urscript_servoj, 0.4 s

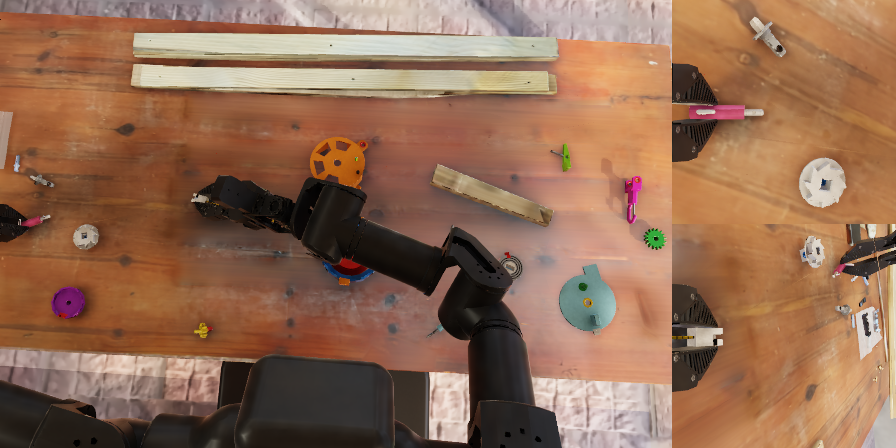R joints -51 -9 75 -84 -44 36 9, 425 269 23, 18 78 -60, 97 -23 0, 17. L joints -90 79 -124 -43 37 -22 -68, 347 646 18, 11 -23 -97, -91 -42 0, 13. Camera 141 -22 1122, 22 2 -97, 7 -100 0
servoj([-0.8905, -0.1533, 1.3032, -1.4700, -0.7663, 0.6304, 0.1518]) # right
rq_move(214) # right
servoj([-1.5648, 1.3793, -2.1667, -0.7458, 0.6468, -0.3768, -1.1911]) # left
rq_move(223) # left

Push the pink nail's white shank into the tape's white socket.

servoj([-0.8937, -0.1550, 1.3053, -1.4739, -0.7723, 0.6323, 0.1528]) # right
rq_move(255) # right
servoj([-1.6530, 1.4296, -2.1500, -0.8288, 0.5742, -0.3164, -1.2298]) # left
rq_move(255) # left
